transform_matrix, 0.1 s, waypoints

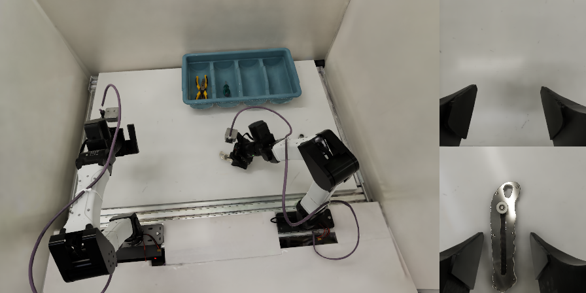R 280 -83 20, 27 71 -65, 93 -36 0, 58. L 296 327 164, 73 2 -68, 2 -100 0, 84. Camera -179 10 979, 47 -3 -88, -9 -100 -1
right matrix: 0.235 0.933 0.273 0.280 0.605 -0.360 0.710 -0.083 0.761 -0.002 -0.649 0.020; gripper: 0.058
left matrix: 0.682 0.024 0.731 0.296 0.017 -1.000 0.016 0.327 0.731 0.002 -0.682 0.164; gripper: 0.084

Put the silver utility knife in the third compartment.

right matrix: 0.245 0.935 0.258 0.276 0.615 -0.356 0.703 -0.079 0.749 -0.014 -0.662 0.014; gripper: 0.059
left matrix: 0.679 0.026 0.734 0.295 0.018 -1.000 0.018 0.327 0.734 0.001 -0.679 0.163
